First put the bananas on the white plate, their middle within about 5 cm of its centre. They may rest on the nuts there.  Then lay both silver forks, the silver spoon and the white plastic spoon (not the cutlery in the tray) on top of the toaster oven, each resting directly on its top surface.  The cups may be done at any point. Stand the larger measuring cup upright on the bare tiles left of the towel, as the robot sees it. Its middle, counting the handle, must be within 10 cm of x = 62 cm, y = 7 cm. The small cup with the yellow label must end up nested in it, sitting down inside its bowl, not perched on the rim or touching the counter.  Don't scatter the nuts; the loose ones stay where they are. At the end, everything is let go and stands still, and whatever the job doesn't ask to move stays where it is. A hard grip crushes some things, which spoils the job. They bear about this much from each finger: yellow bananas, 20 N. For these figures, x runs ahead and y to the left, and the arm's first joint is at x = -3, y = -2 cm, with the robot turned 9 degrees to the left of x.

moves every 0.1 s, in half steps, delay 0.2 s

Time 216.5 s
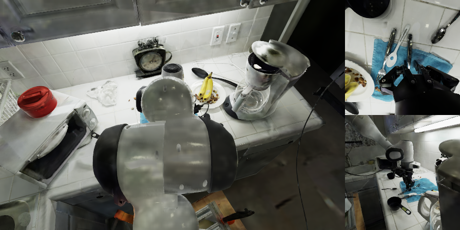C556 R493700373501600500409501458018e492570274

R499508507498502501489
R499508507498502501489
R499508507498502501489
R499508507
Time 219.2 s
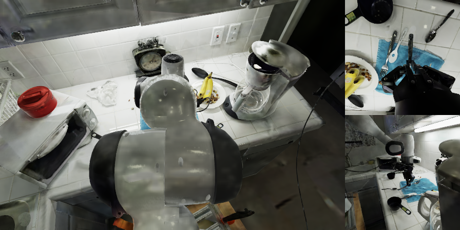C556 R493691374500600499409499458011e492568270

R503500505
R503500505
R504502503
R504502503
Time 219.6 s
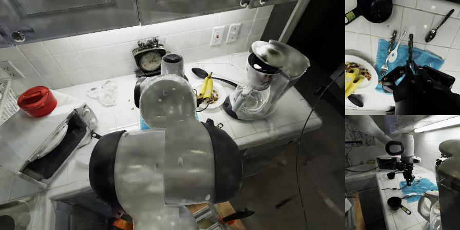C556 R493691374500600499409500458011e492568270

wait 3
R485490492
R468478485500496500490
R432454468500494500490
R405432450500490500490
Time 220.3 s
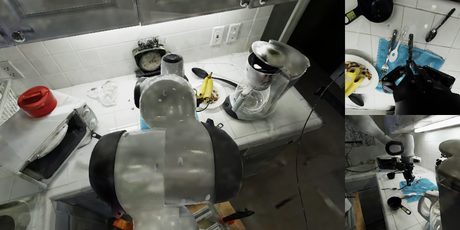C556 R492691374500600500409500458011e492568268

R379412432498486501490
R368400419497484499490
R366396411497482499490
R368398411497482499490
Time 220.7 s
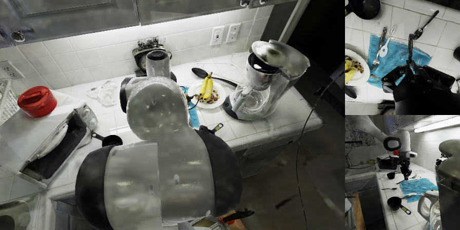C556 R473679367500600501413500451011e490565259

R370402410497480499490
R371408411497478499490
R369412412497478499490
R366414414496478500490
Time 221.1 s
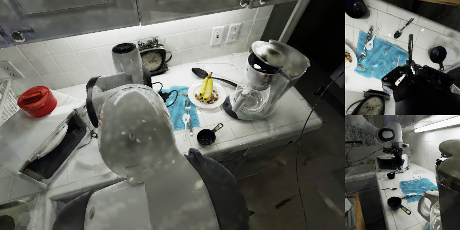C556 R454666357501600501418501443011e489563249

R362414416496476500490
R358414421494476501490
R354416422494476501490
R350420422492476502490
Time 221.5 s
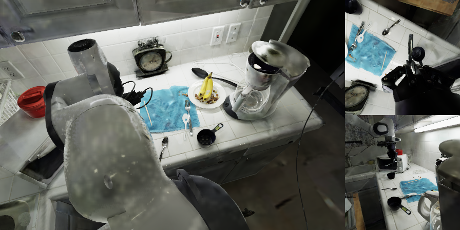C556 R434655345502600502426503433011e489562241

R345424422492474502490
R343430423492474502490
R338438426491474500490
R333446429489476501490
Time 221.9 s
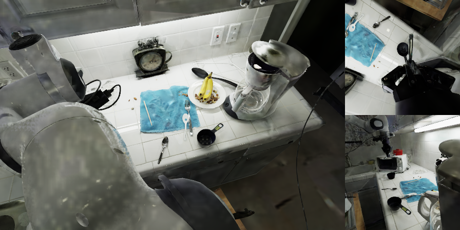C556 R412644333502600504435504424011e487562240

R327458436488476499490
R324466442488476499490
R320476449490478498490
R319484454490478498490
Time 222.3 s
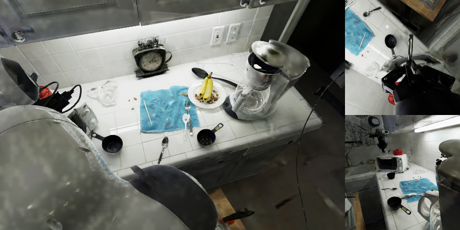C556 R389637321501600504445503416011e481563244

R316498458489480497490
R314510463489482497490
R330530471489484497490
R345546479489488497490
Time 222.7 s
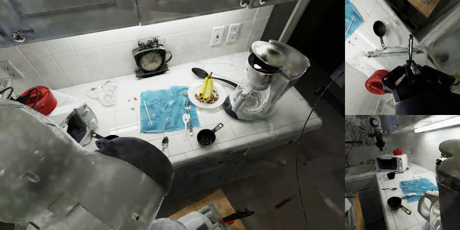C556 R363636312501600504455504411011e470567255

R390558492489492497490
R427562497490494498490
R459550503490496498490
R475534504494498501490
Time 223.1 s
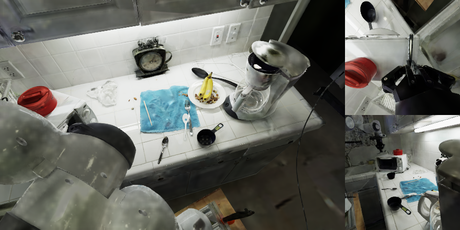C556 R346645309502600502460503409011e458574264

R483514502
R487502500
R490496498
R490496498
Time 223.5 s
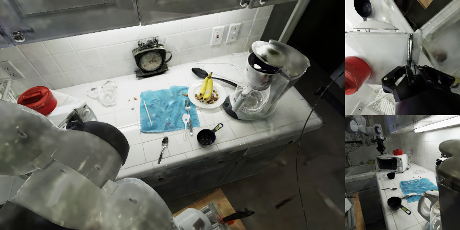C556 R344650310502600501460502408011e454577267

R490496498
R491496500
R493498499
R496500500
hold
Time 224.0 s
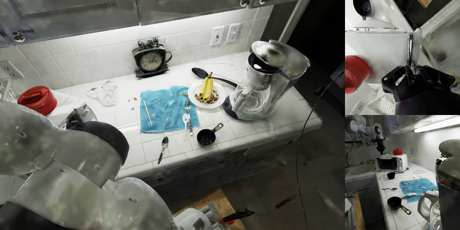C556 R343649309502600501460501408011e454577267

hold
hold
R505498497
R505498497
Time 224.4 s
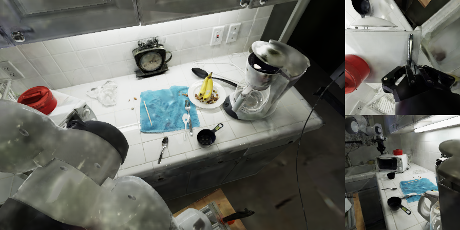C556 R342650310501600500460500408011e454578268

R504498498
hold
hold
hold
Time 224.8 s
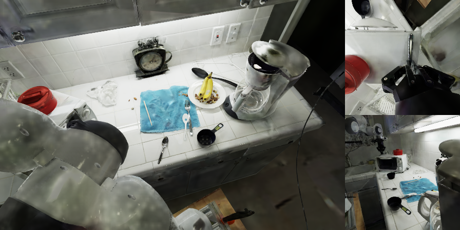C556 R343649310502600500460500408011e454578268

R502500499499500498518
R502500499500500500518
R500500500500500500518
R500500500500500500510
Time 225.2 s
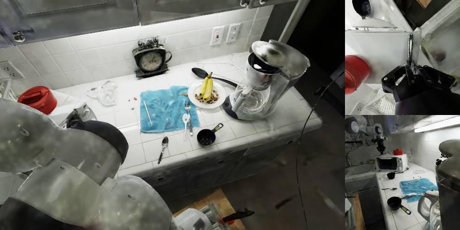C556 R343649309502600499460500408019e454578268

hold
hold
hold
hold
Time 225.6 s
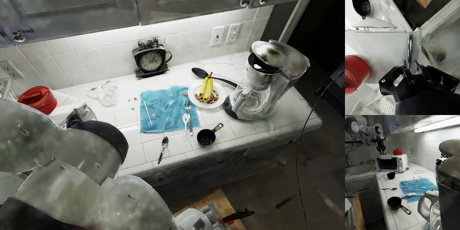C556 R343649310502600499460500408029e454578268

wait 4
R500480500
R500460500
R519440502
R538428503501500502500
R586438510502500504511
R631450518503502505511
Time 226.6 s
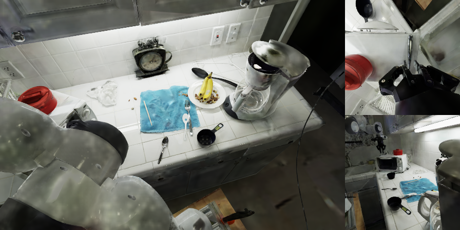C556 R345642310502600499460500408030e457575266

R675478524504502507509
R701504527508504507500
R711532528512504510500
R714552527512506510500
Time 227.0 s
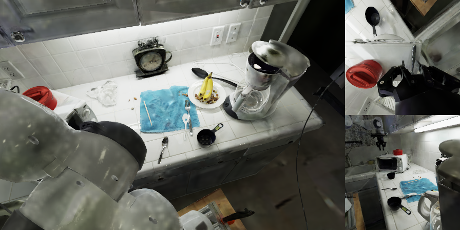C556 R361635314499600497461497408040e467569259

R705576531513506511500
R696592536513506511500
R672614546514506513500
R652628554511506512500
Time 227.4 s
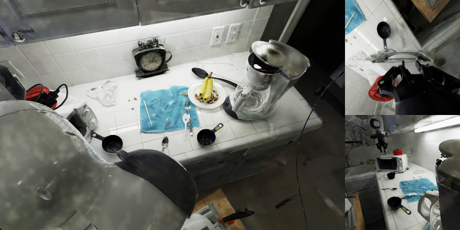C556 R388642321494600500460498408040e481563245

R614646565511506512500
R585656573510504511500
R548656575507504510500
R520656578506502508500
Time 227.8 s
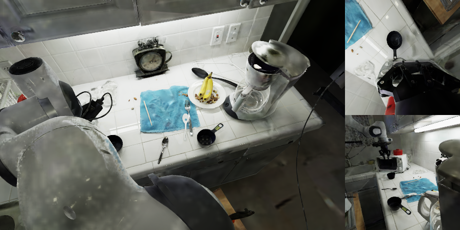C556 R407662332489599505458499409040e486562242

R501630567504502507500
R492606558503502505500
R493566539
R495530525
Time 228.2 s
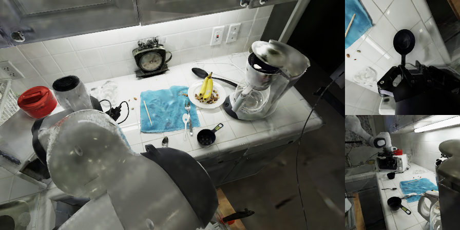C556 R409682341486599506457499410040e482564251

R496506518
R500496513
R501496511
R503500510
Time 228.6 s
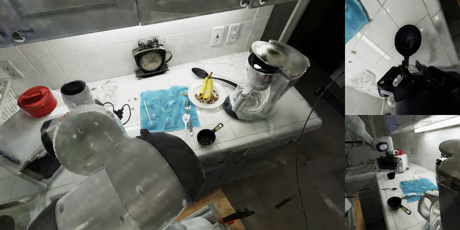C556 R408686344485599506456499410040e480565257

R504502507
R505502504
R505504502
R504504500
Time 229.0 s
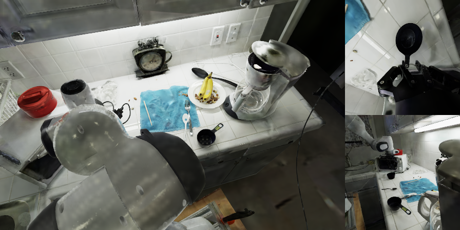C556 R408685345484599507456499410040e480565257

R504504498
R504504498
R503504496
R503502496
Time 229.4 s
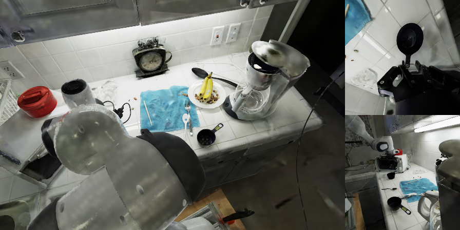C556 R408686345485599507456500410040e480565257

hold
hold
hold
hold
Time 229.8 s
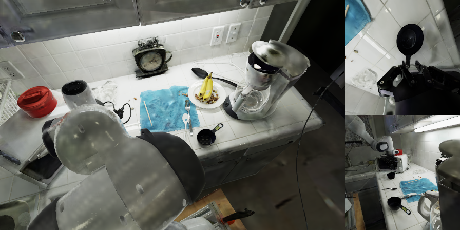C556 R409686345485599507457500410040e480565257

R498514501
R496528502
R495548503
R491560505500504500500
R491558505
R488550504
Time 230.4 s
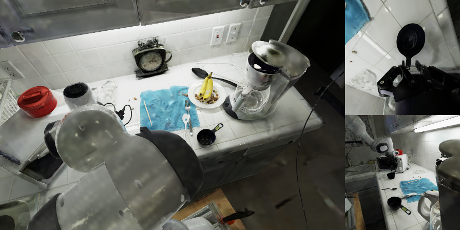C556 R409691345485598508457501410040e479566259

R490530503
R490514503
R492504502498502501460
R492500502500502500460
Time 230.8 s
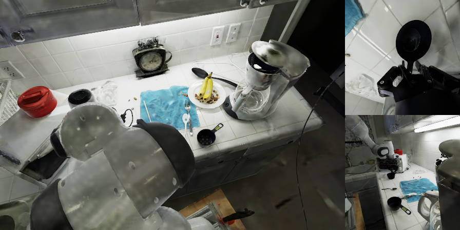C556 R408697345485599508456501410040e477567263

R492498502500502500462
R492498502498502501471
R494500501498504501479
R494500501498502501480
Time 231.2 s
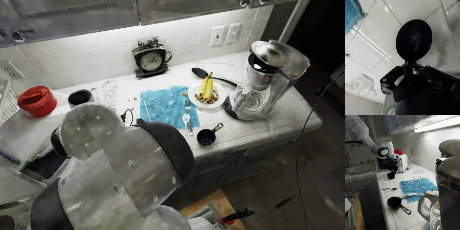C556 R408697345485598508456501410021e477567263

R495500503498502501480
R495500503
R495500503
hold
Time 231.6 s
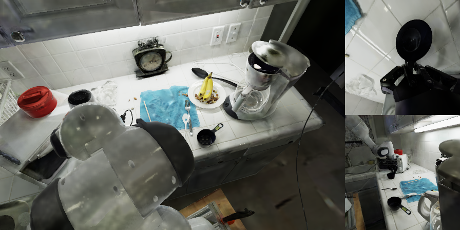C556 R408697345485598508456501410021e477567263

hold
R503480496
R505462493
R511444490
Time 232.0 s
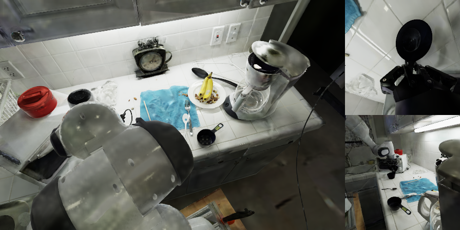C556 R407697346484598508455500411021e477567263

R514430488
R516442487
R516458487
R515478490
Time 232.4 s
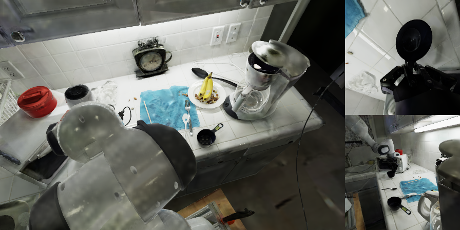C556 R407690346484598508455500411021e478566261

R515490490
R513494491
R513494491
R513494491
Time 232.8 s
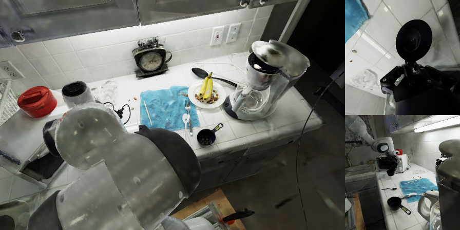C556 R407688346484598508455500411021e479566259

R512494494
R511496494
R509498495
R504500495
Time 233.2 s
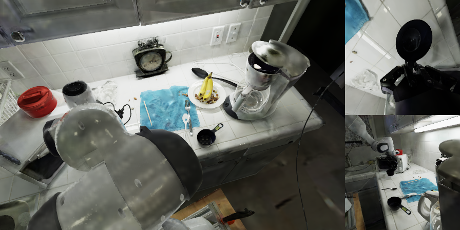C556 R408687345484598507455500411021e480565258

hold
hold
hold
R497500504
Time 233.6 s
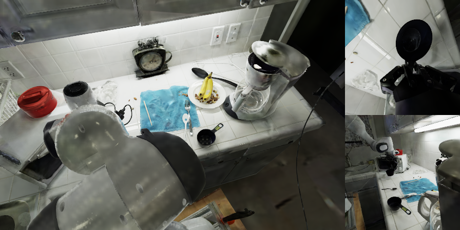C556 R409687344485599507455500411021e480565257

R497500504
R497500504
R497500504
R497500504
R497500504
R518498504502508499490
R538494508502514499490
R557488522502526499490
R569482534502536499490
R564480564502554499490
R557478585502566499490
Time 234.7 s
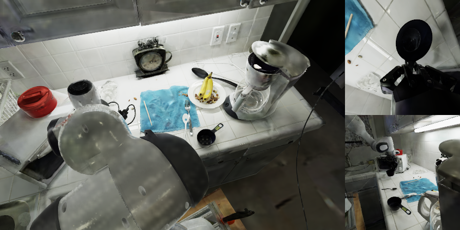C556 R415686348485598509448500415021e481565257

R542484611501578497490
R525490631499586498490
R513508642498586496490
R505526648496586497490
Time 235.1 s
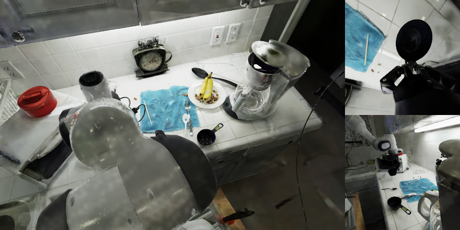C556 R424681363489598516417500444021e482566261

R499548633495572496490
R497562616495560496490
R494570584497544495490
R492574558497532495490
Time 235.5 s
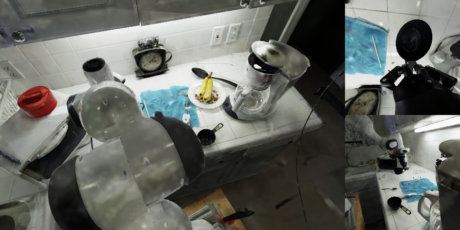C556 R426684378493598518404498473021e479570271

R492564536500520496490
R490554525501510497490
R492534520503506496490
R493520517503504496490
